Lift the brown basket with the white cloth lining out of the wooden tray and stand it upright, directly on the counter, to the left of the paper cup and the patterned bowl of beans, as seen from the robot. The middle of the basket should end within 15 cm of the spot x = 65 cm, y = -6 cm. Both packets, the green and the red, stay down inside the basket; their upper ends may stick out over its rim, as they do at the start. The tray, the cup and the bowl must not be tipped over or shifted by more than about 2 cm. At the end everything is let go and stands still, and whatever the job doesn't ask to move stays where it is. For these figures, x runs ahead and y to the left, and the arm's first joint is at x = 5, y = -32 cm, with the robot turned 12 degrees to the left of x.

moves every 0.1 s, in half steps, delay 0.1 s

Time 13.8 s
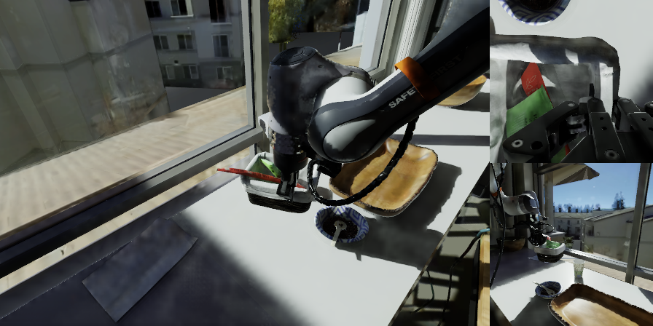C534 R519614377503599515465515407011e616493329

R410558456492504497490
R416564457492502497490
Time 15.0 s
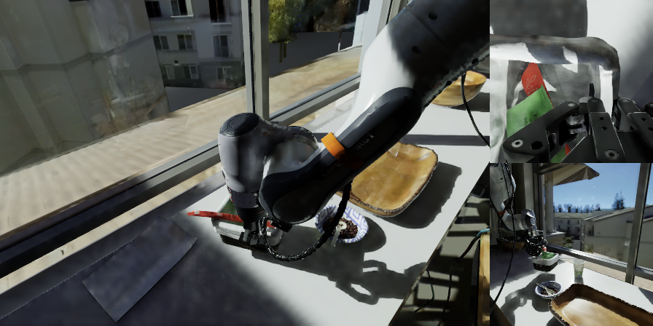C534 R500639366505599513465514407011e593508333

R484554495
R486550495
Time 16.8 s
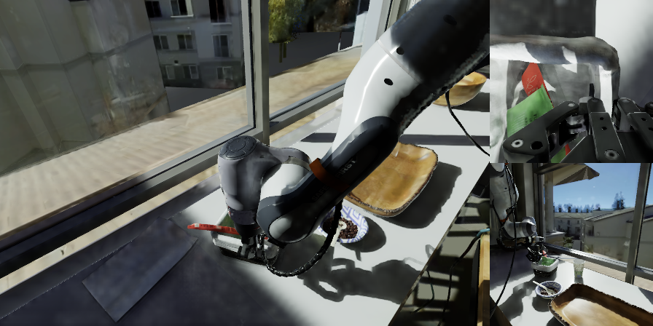C534 R498650366505599512465513407011e587514334

R500504498
hold
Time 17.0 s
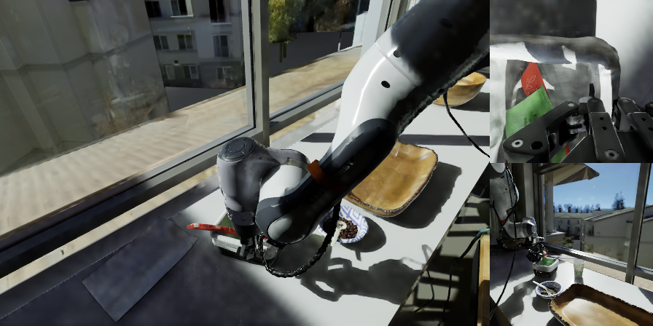C534 R497650366505599512465513407011e587515334

R504502498
R504502498
R504502498
R504502498
R504502498
R504502498
R504502498
R504502498
R504502498498500500528
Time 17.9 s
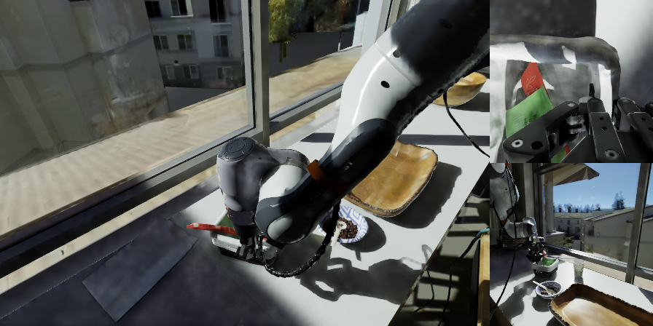C534 R497650366505599512464513407011e587515334

R504500498500500500528
R504496496500500500527
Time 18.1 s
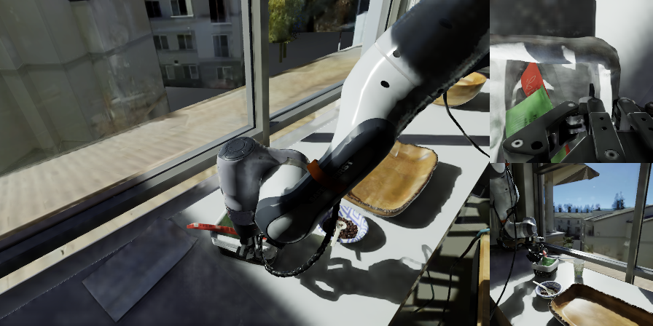C534 R498650366505599512464513408016e587515334

R502490496500498500518
R497460494500498500508
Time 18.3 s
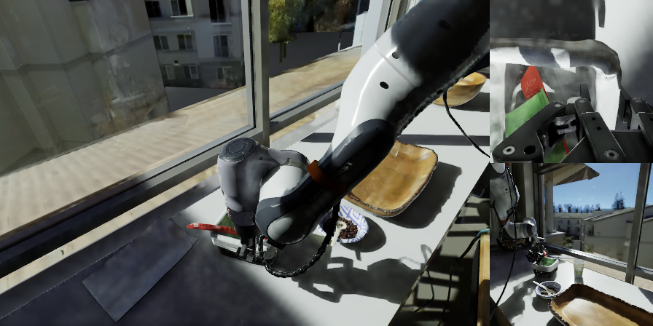C534 R498651366505599511464512408034e586515334

R495432490
R495388486
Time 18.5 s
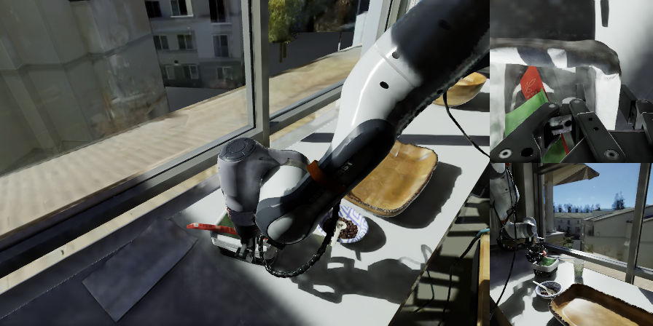C534 R498650366505599511464512408038e587515334

R496350482
R502338480
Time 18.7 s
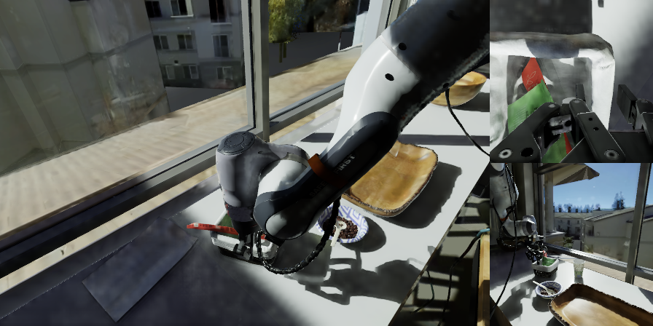C534 R496645365504599511463512408038e589512334

R506342479
R511388483
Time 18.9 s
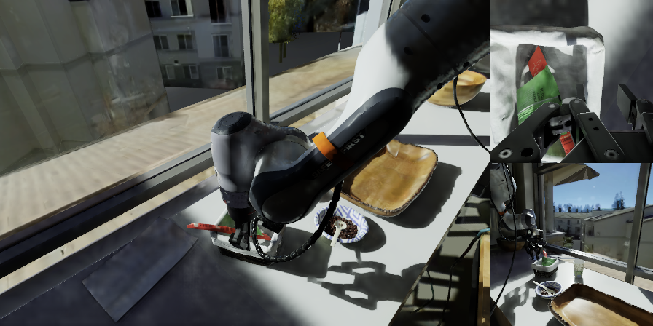C534 R495634364503599511463512408038e592508332

R513434487
R513470491
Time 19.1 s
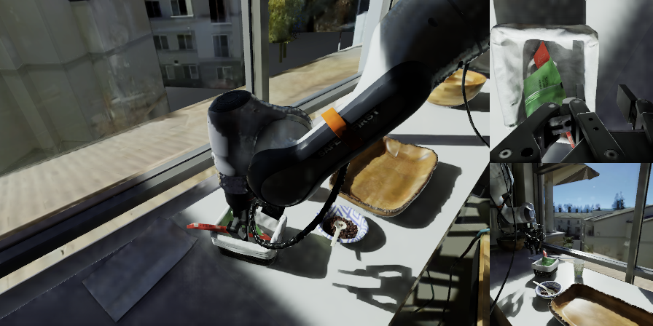C534 R495626364503599511463511408038e596505331

R513488493
R513490493
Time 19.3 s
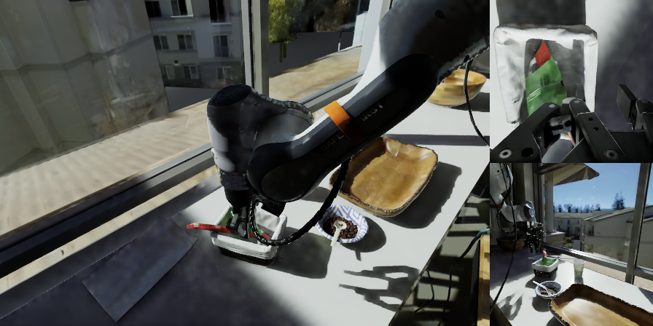C534 R495625363503599511463512408038e597505331

R511488493
R507488493
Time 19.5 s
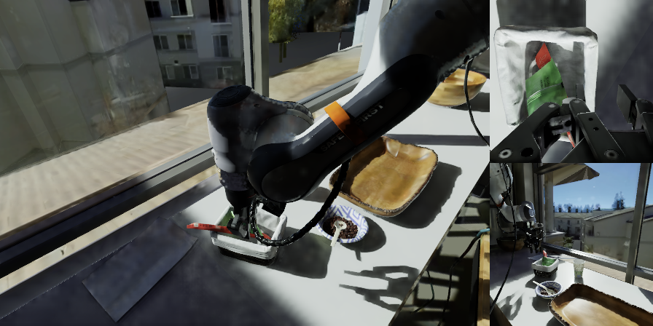C534 R496625363504599511464512408038e597505331

R506486495
R502486500
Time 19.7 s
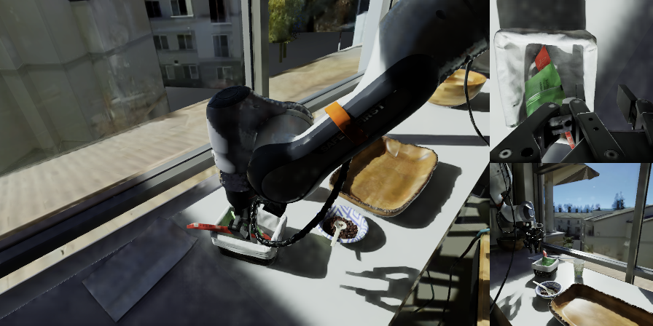C534 R496625362505599511464512407038e597504331

R502488502
R500494504
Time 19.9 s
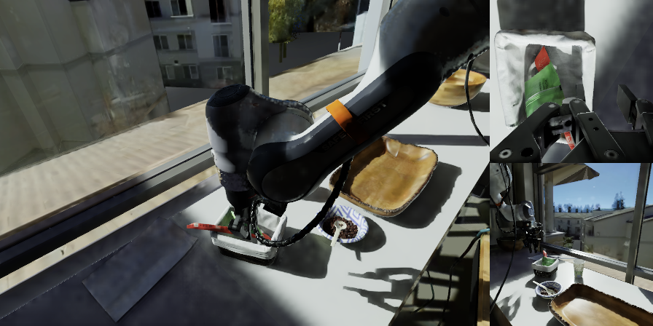C534 R496624362505599511465512407038e597504330

R500498504
hold
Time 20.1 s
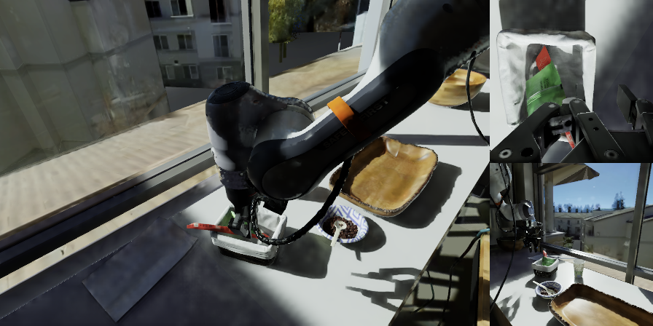C534 R496623362505599511465512407038e598504330

hold
hold
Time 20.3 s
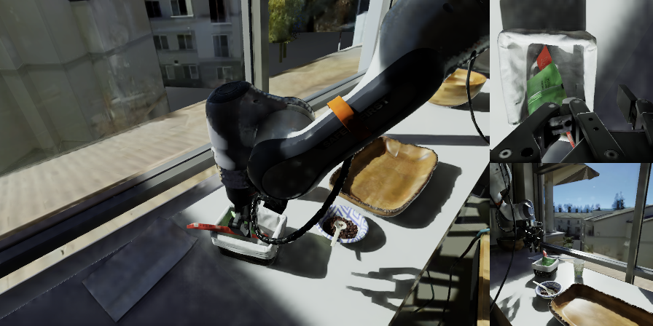C534 R497623362505599511464512407038e598504330

hold
hold
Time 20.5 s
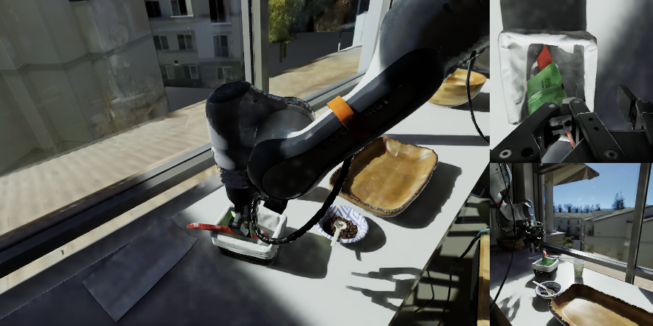C534 R497623363505599511464512407038e598504330

hold
hold
